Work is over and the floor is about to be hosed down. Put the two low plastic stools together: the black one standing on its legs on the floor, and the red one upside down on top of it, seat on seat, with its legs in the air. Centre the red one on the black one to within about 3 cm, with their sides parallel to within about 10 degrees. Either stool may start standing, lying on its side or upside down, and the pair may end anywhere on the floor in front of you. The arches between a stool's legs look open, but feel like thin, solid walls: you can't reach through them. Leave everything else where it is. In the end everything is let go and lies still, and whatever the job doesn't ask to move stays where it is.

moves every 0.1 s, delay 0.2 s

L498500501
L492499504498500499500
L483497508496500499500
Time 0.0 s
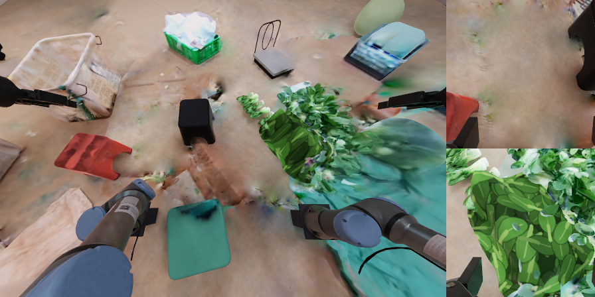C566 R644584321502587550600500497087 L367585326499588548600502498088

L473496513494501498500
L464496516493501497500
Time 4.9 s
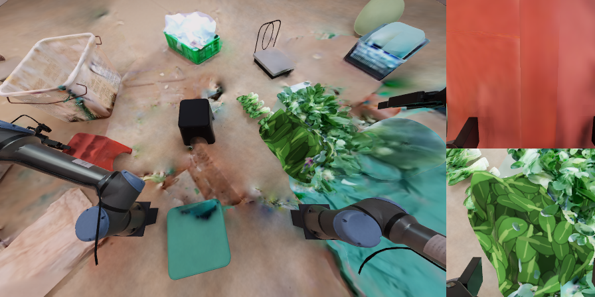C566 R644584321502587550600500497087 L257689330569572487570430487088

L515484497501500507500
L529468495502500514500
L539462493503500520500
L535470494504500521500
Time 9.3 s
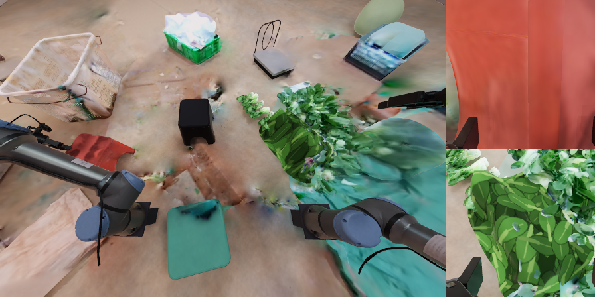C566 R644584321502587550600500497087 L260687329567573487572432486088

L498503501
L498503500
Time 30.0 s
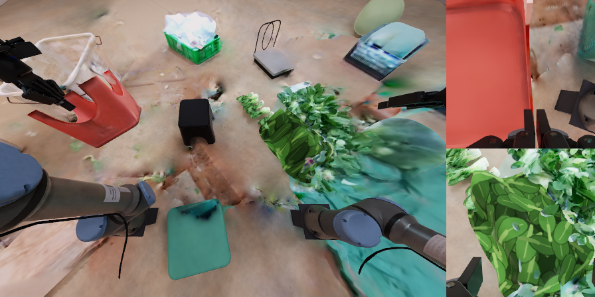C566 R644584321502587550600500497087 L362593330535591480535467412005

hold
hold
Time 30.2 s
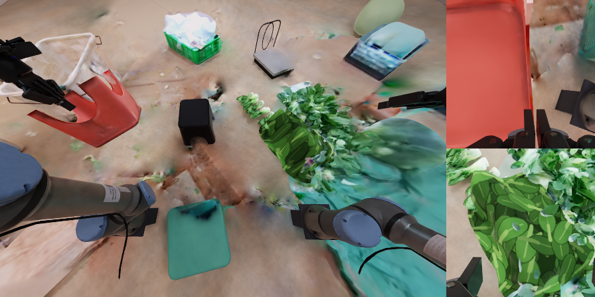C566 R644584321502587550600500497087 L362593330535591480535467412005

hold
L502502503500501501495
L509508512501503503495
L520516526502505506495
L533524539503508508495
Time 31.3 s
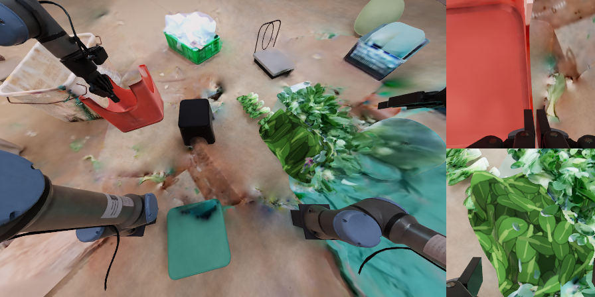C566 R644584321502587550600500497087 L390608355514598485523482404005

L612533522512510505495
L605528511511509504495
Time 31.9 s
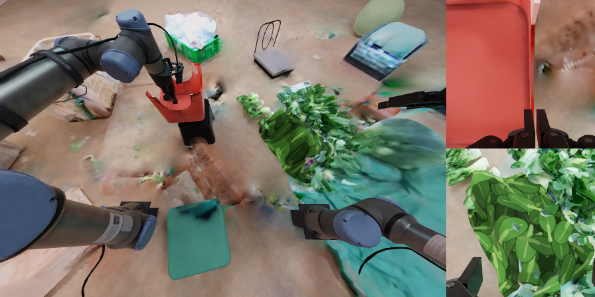C566 R644584321502587550600500497087 L446624366504600504505504400005

L503501500
hold
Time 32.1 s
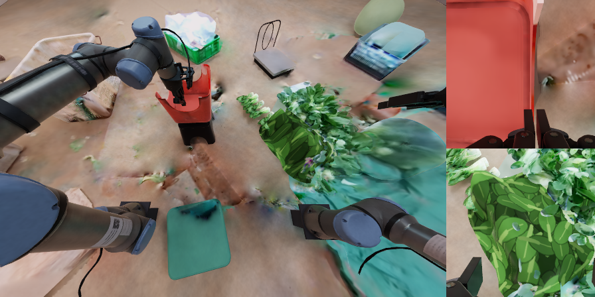C566 R644584321502587550600500497087 L454626366504600507503507400005

hold
hold
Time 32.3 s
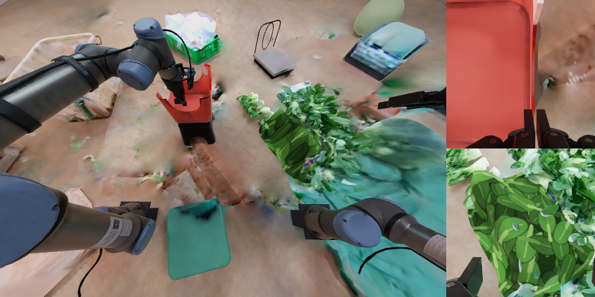C566 R644584321502587550600500497087 L454626366504600507502507400005

hold
L499501500
hold
L499502500
L499502501
L499503500501499500495
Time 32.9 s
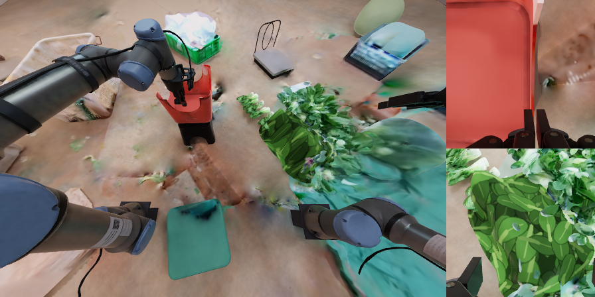C566 R644584321502587550600500497087 L454627366504600507502507400005

L499502501
L499502500
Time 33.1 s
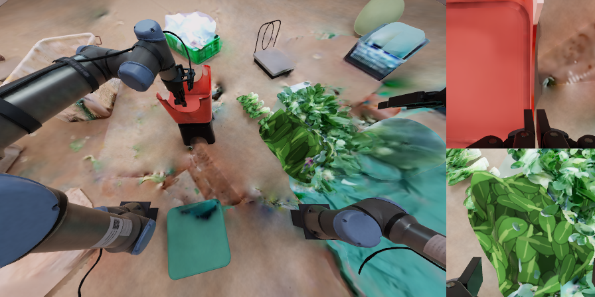C566 R644584321502587550600500497087 L454627366504600507503507400005

L500501500
L500502500
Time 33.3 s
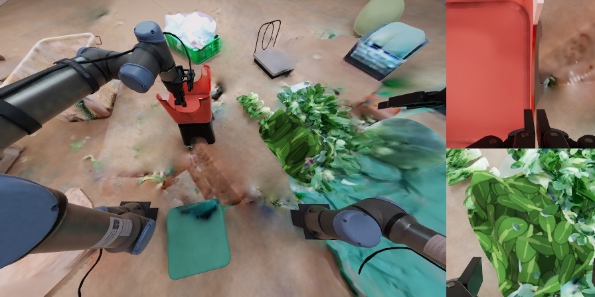C566 R644584321502587550600500497087 L454628366504600508503508400005

L499503500
L499502501501499500495
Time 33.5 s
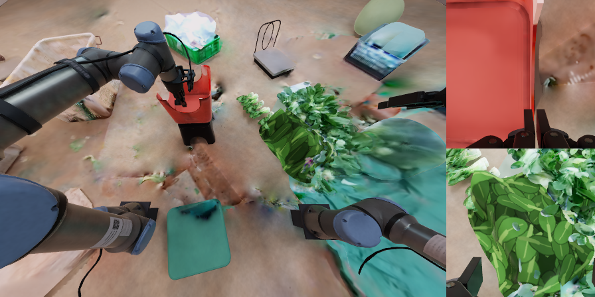C566 R644584321502587550600500497087 L454628366504600508503508400005

L499503500
L499502500
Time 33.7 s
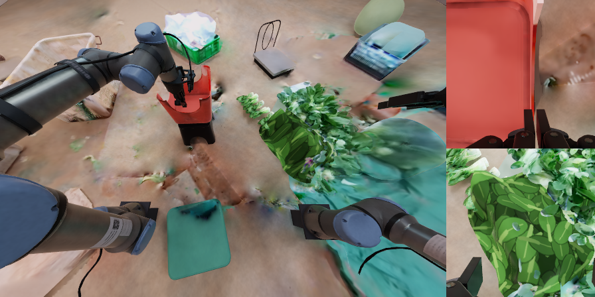C566 R644584321502587550600500497087 L453629366504600508503508400005

L500502500
L500502500
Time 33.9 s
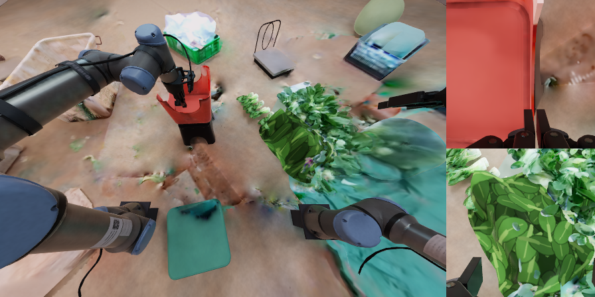C566 R644584321502587550600500497087 L453629366504600508504508400005

L499502500
L499503500501500499495
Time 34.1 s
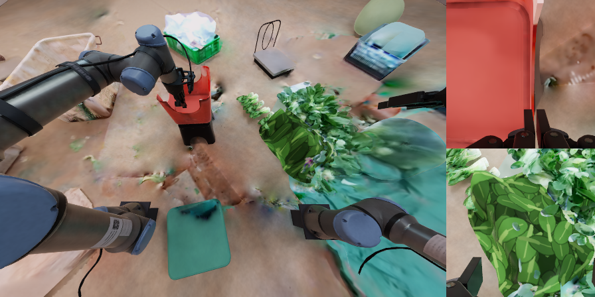C566 R644584321502587550600500497087 L453630366504600508504508400005

L499502501
L500502500
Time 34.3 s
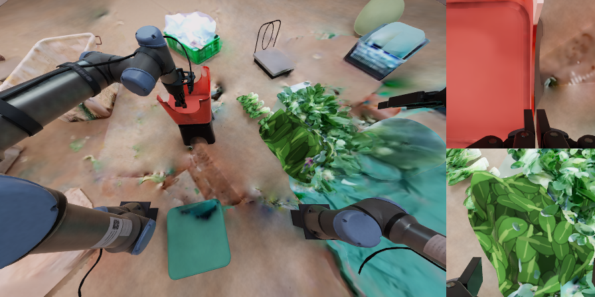C566 R644584321502587550600500497087 L453630365504600508504508400005

L500502500
L499502500
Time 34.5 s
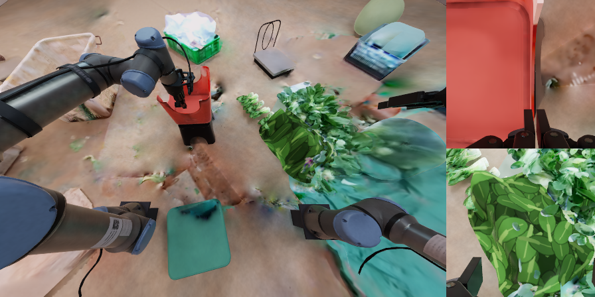C566 R644584321502587550600500497087 L453631366504599509504509401005

L499502501501499500495
hold
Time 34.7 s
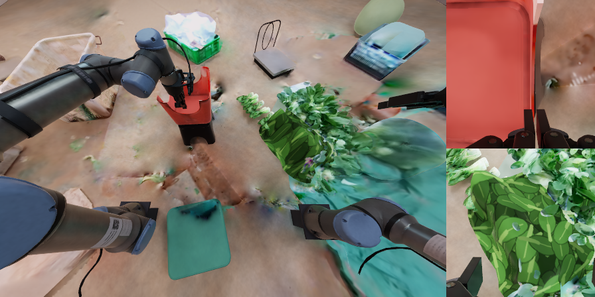C566 R644584321502587550600500497087 L453631365504599509504509401005

L500501500
L501501500
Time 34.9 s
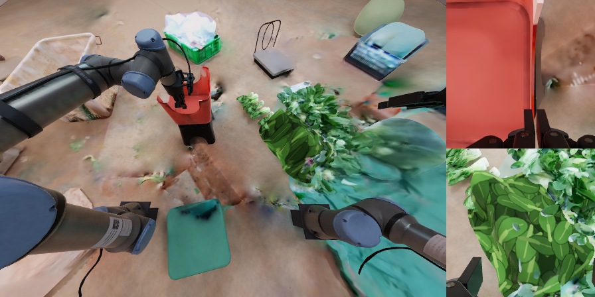C566 R644584321502587550600500497087 L453632366504599510505509401005

L501502500
L500502500
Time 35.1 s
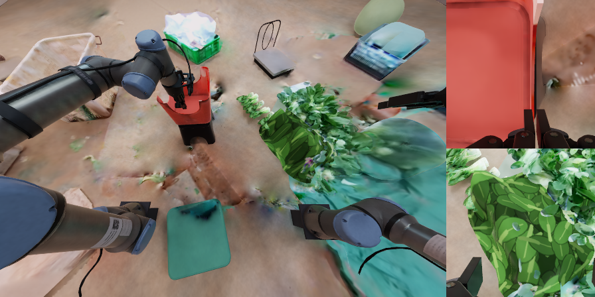C566 R644584321502587550600500497087 L453632366504599510505510401005

L500503500
L500503500
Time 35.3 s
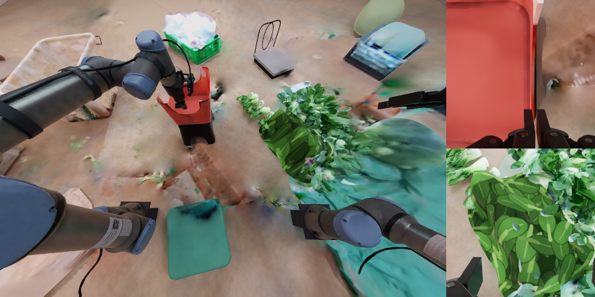C566 R644584321502587550600500497087 L453632366504599510505510401005

L500503500
L500504500
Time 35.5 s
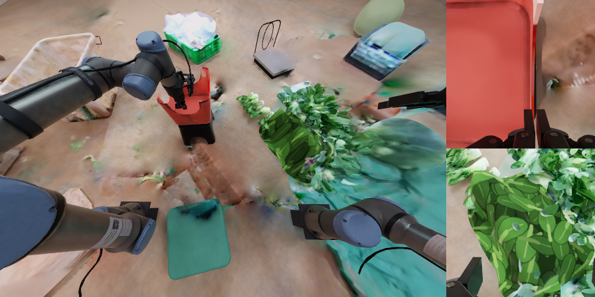C566 R644584321502587550600500497087 L453633366504599510505510401005

L500504500
L500504501
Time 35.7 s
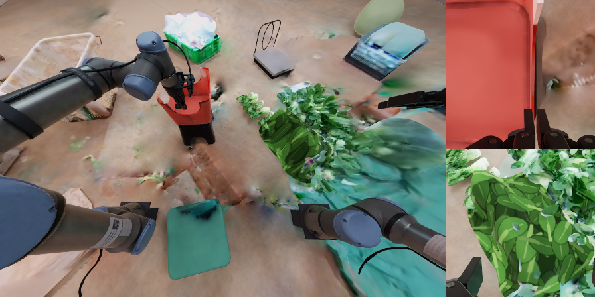C566 R644584321502587550600500497087 L453633365504599510505510401005

L500504500
L500504501
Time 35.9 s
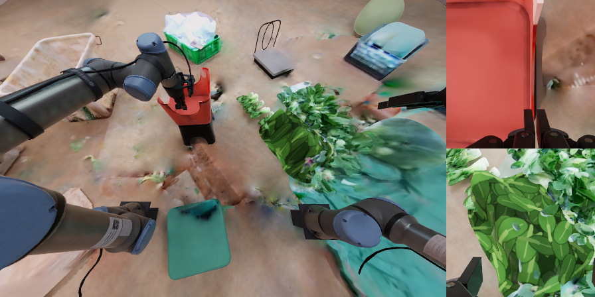C566 R644584321502587550600500497087 L453634365504599510505510401005

L500504500
L500500500
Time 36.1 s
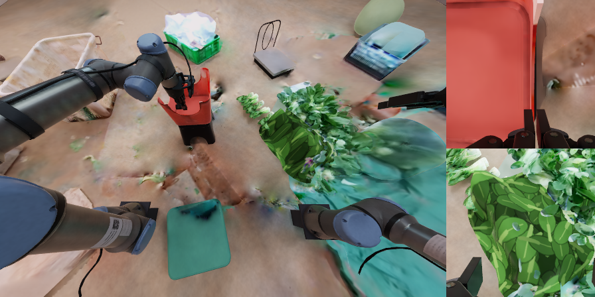C566 R644584321502587550600500497087 L453634366504599510505510401005

hold
hold
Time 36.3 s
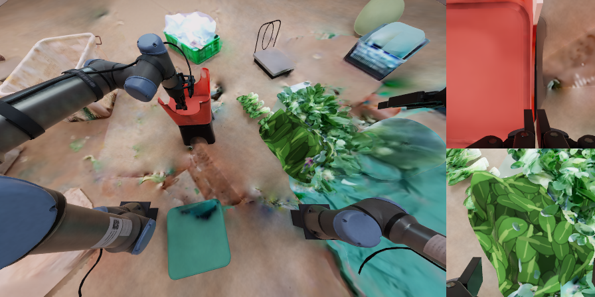C566 R644584321502587550600500497087 L453634366505599511505510401005

hold
L500500501500500500540
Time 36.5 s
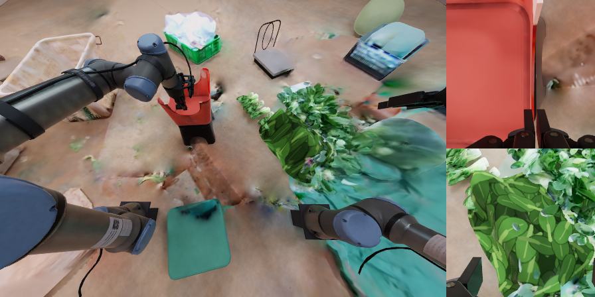C566 R644584321502587550600500497087 L453634365504599510505510401005

L500499501500500500540
L500490499500500500540
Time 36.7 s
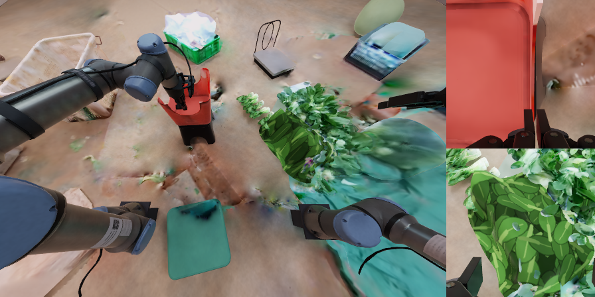C566 R644584321502587550600500497087 L453634365504599510505510401005

L499482497500500500540
L498462495500500500540
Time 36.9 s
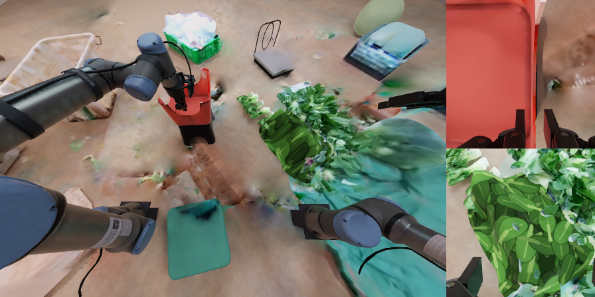C566 R644584321502587550600500497087 L453633366504599510505510401023

L497448494500500500540
L497440494500500500533
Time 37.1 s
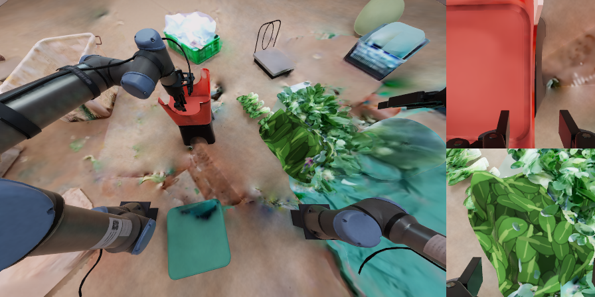C566 R644584321502587550600500497087 L453630365504599510505510401048

L497443494500500500521
L498465496500500500508
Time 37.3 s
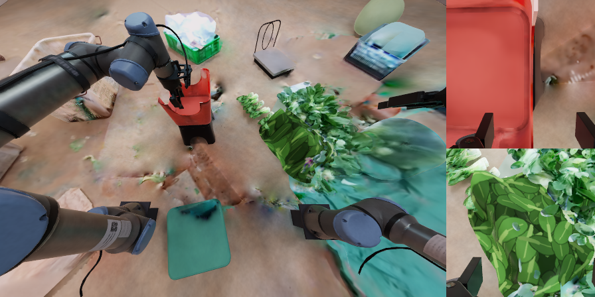C566 R644584321502587550600500497087 L452620364504599510505510401073

L499485498
hold
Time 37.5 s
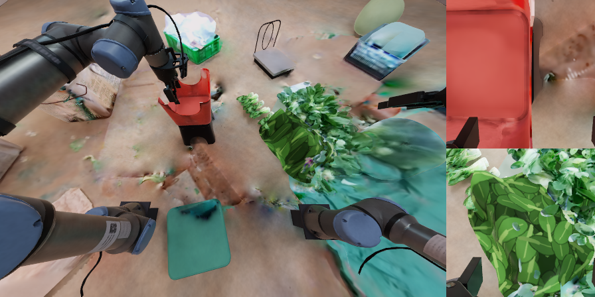C566 R644584321502587550600500497087 L452610363504599510505510401087

hold
hold
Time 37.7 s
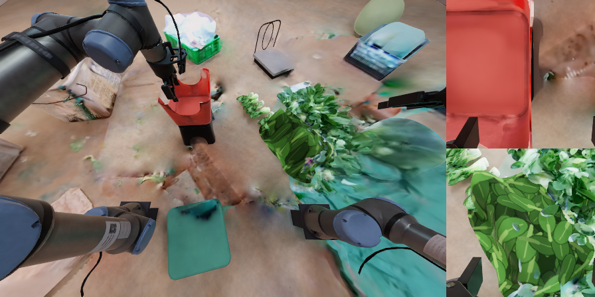C566 R644584321502587550600500497087 L452608363504599510505510401087

hold
hold
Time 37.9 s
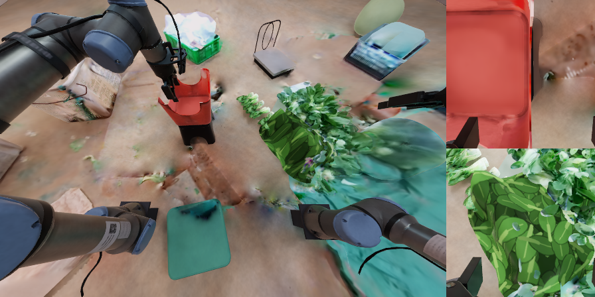C566 R644584321502587550600500497087 L452608363504599510505510401087

hold
hold
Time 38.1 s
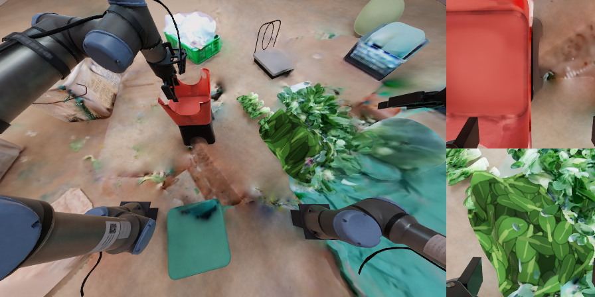C566 R644584321502587550600500497087 L452608363504599510505510401087

hold
hold
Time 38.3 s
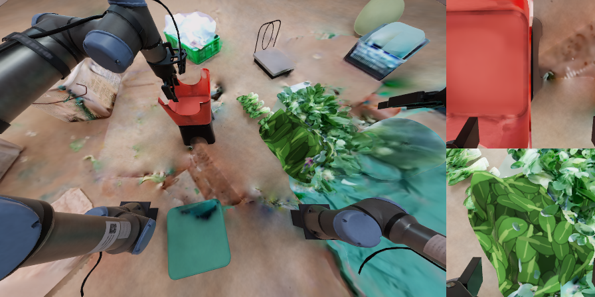C566 R644584321502587550600500497087 L452608363504599510505510401087

hold
hold
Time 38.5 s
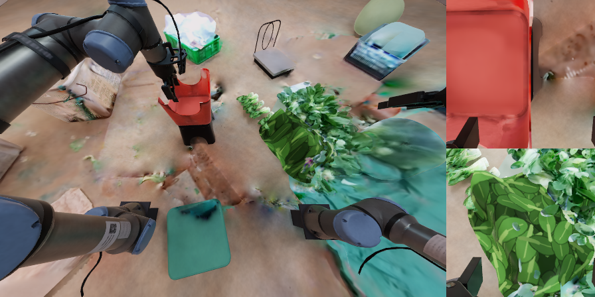C566 R644584321502587550600500497087 L452608363504599510505510401087

hold
hold
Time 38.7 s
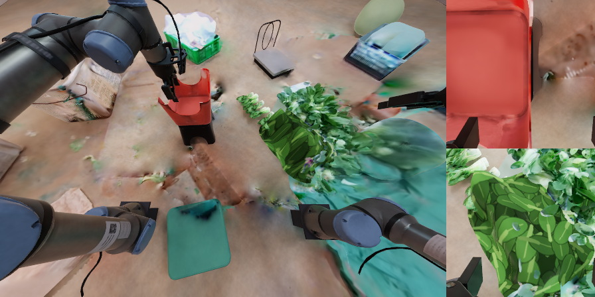C566 R644584321502587550600500497087 L452608363504599510505510401087

done
